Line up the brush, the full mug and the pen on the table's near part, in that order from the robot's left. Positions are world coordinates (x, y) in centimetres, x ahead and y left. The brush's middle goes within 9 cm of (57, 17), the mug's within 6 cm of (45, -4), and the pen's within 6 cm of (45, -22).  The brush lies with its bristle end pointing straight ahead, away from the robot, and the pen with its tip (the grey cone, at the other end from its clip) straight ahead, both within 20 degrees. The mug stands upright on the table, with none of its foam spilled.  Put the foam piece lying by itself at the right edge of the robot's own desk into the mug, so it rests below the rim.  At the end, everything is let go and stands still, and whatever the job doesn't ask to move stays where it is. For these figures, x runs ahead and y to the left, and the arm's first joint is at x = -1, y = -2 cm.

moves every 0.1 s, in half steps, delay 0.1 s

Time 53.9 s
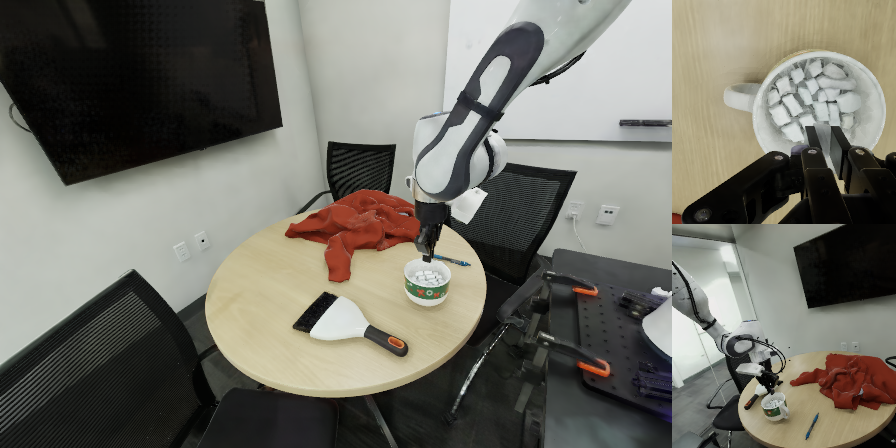C528 R543610397500600500438500421013e595461338

R500558498
R502574502
R502578508
R500576510
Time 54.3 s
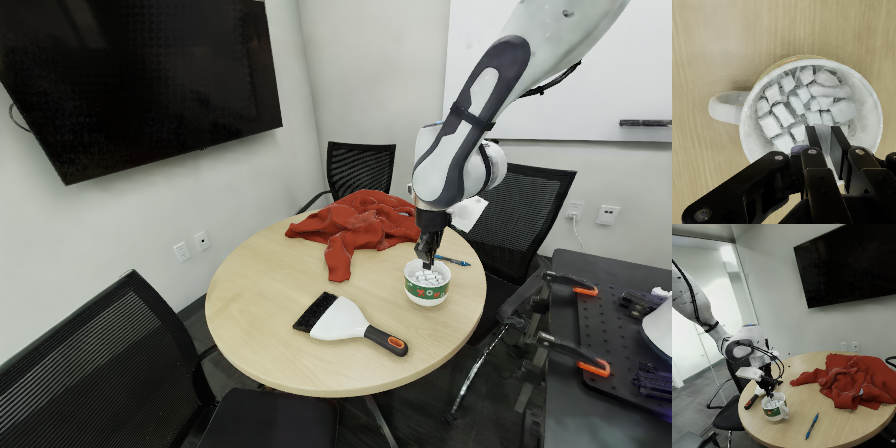C528 R543617395499600498437498422013e592463339

R499556512
R497536514
R497520514
R495512512
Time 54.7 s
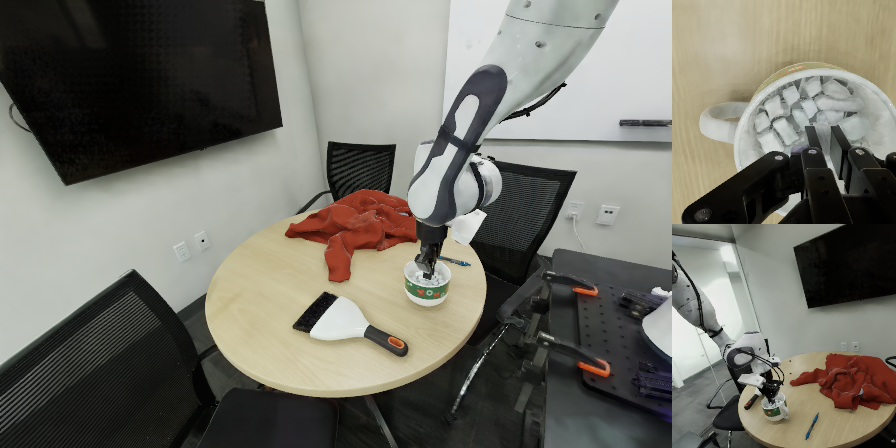C528 R544622395500600499438499422013e587467340

R496510510
R498510508
R500510508
R500508506
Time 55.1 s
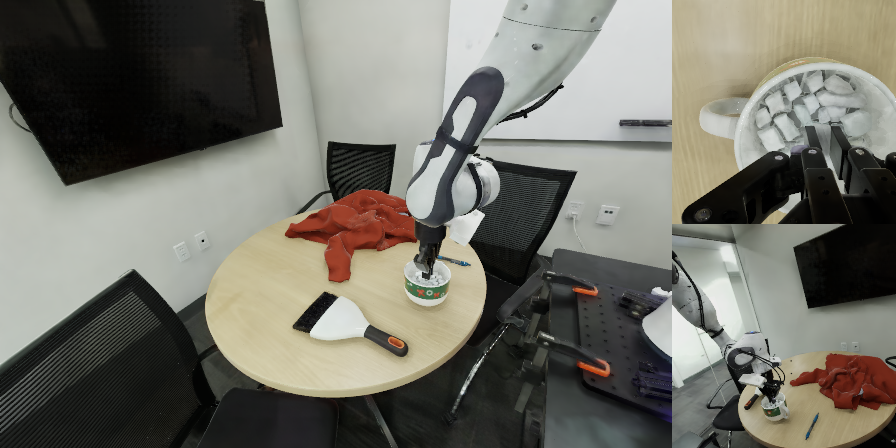C528 R543623396500600499438500421013e586467340

R500506504
hold
hold
hold
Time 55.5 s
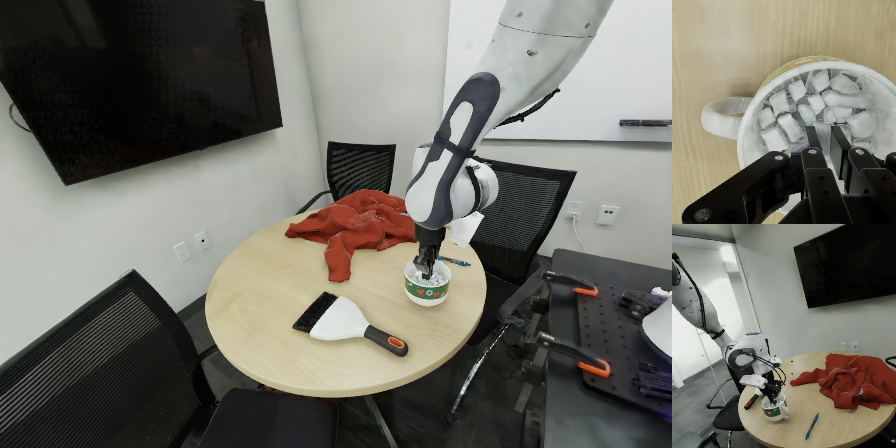C528 R543624397501600500438500421013e585468341

R500498500500502500523
R500498498500502500523
R500498498500502500522
R500498498500500500513
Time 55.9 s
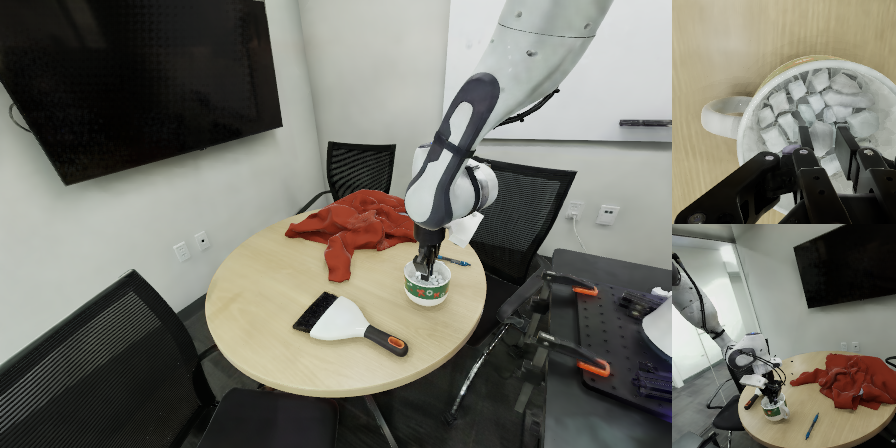C528 R543624397501600500438500421032e585468341

hold
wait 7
R500478498
R500456498
R502422498
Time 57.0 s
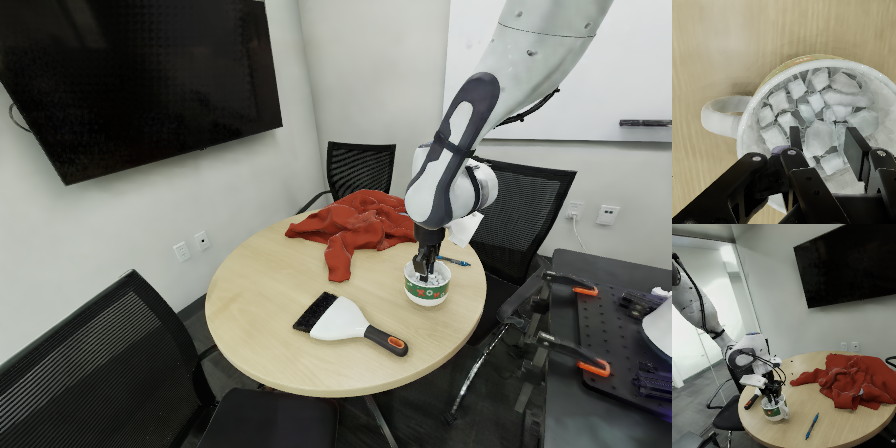C528 R543622398500600501438501421036e587467340

R506396494
R511380483
R517374477494502498500
R521390473492502498500
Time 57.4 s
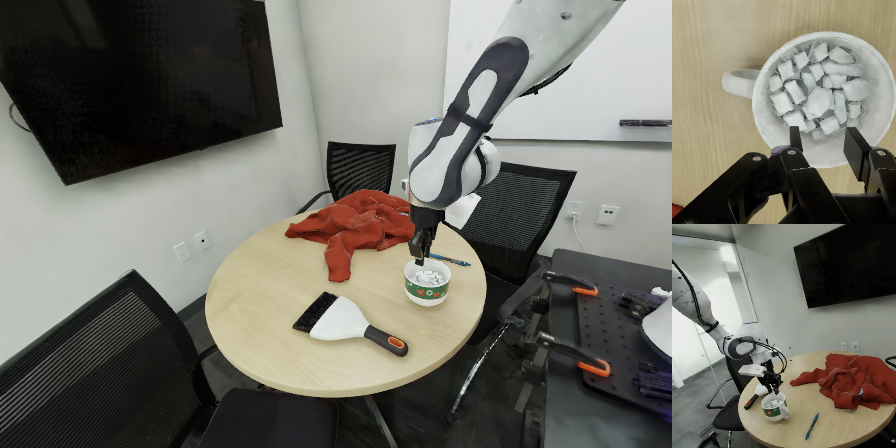C528 R540608400500600504439503421036e596461338

R521408473492504500500
R523442473492502498500
R521470477494502498500
R521490479494502496500
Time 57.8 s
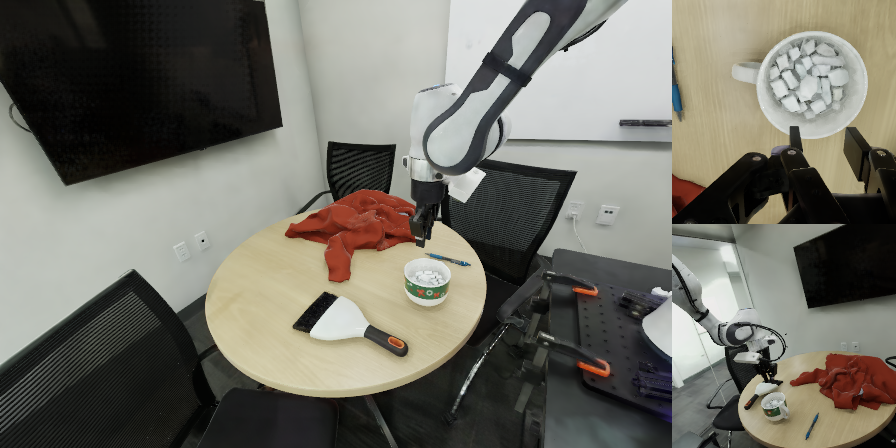C528 R541596399498600502438500421036e607455338

R519498483496502494500
R517500487498500494500
R516500489498500494500
R512498491
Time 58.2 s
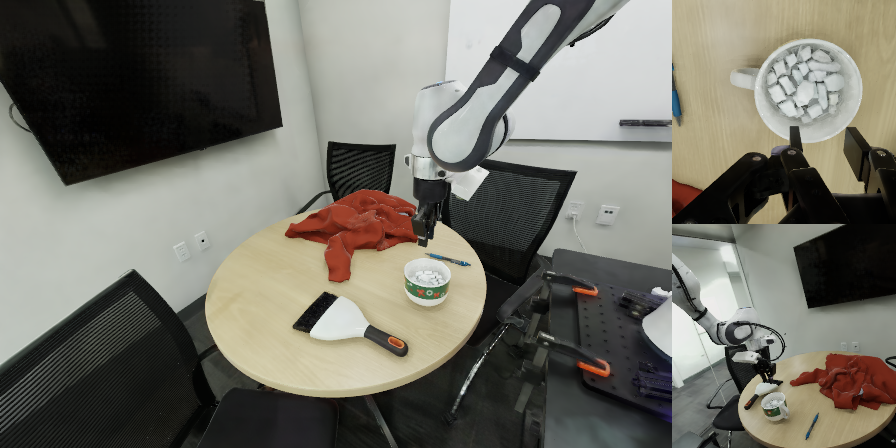C528 R542596397500600501438501421036e609454338

R508496494
R504496498
hold
hold
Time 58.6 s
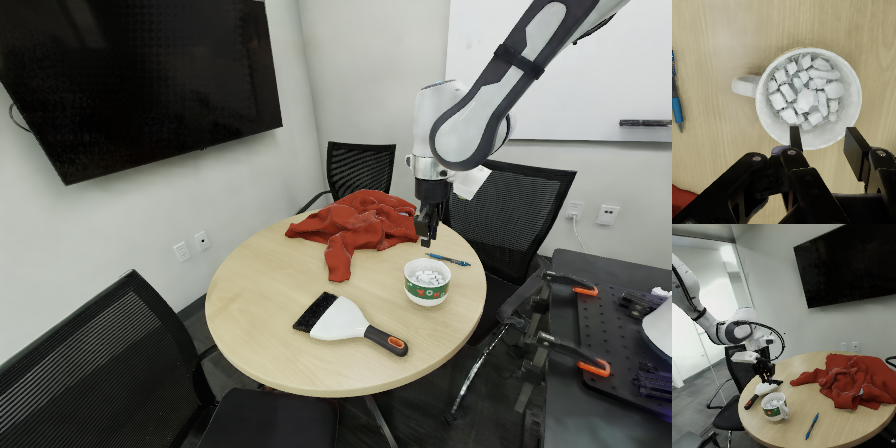C528 R543596397500600500438500422036e610454338

hold
hold
hold
hold
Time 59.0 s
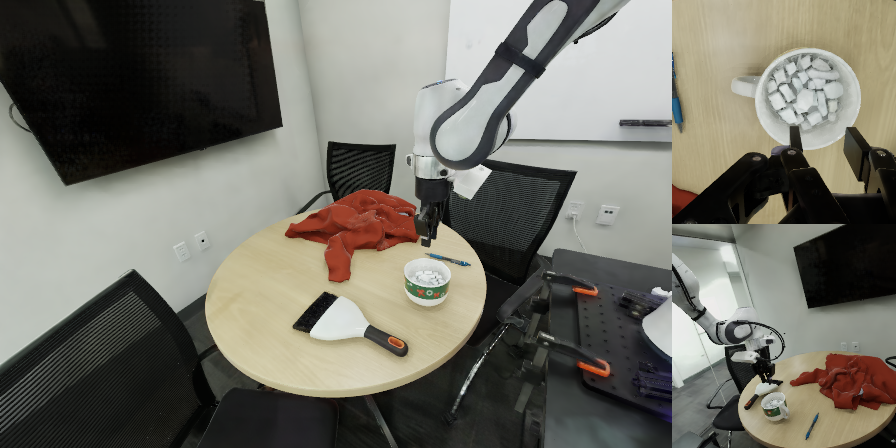C528 R543596397500600500438500422036e610454338

hold
hold
hold
hold
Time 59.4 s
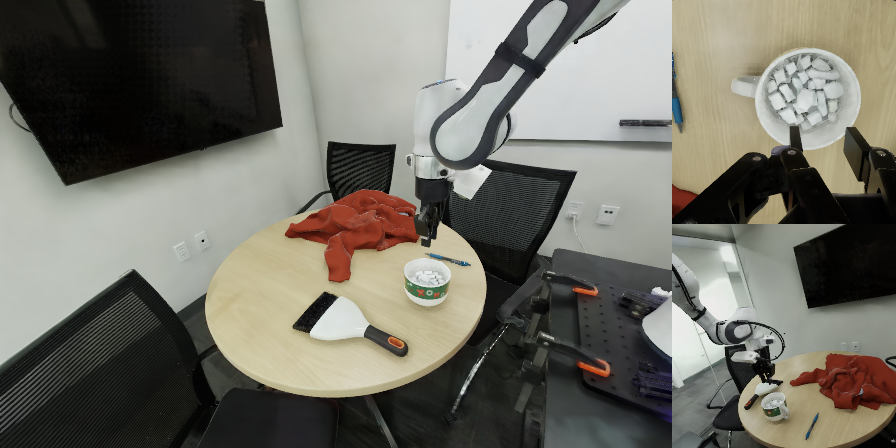C528 R543596397500600500438500422036e610454338

hold
hold
hold
hold
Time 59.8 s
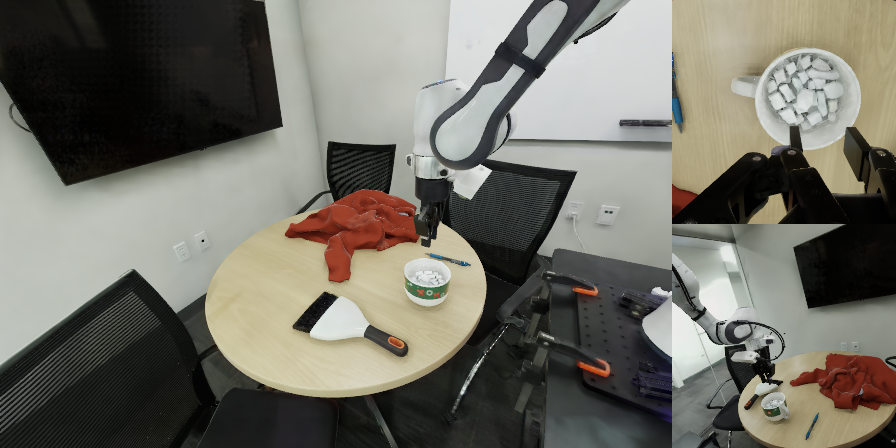C528 R543596397500600500438500422036e610454338

done
